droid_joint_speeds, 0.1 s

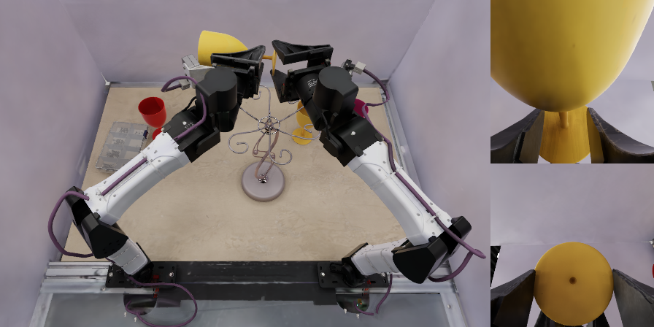R joints 35 79 88 -11 19 90, 380 -69 480, 96 27 -2, -2 -1 -100, 75. L joints -49 93 100 -10 -36 -93, 380 -22 481, 98 -21 -2, 2 1 100, 40. Camera -165 5 968, 49 0 -87, 0 -100 0

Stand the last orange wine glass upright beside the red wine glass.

[0.00, 0.00, 0.00, 0.00, 0.00, 0.00, 0.32, 0.01, 0.00, 0.02, -0.01, 0.01, 0.00, 0.55]
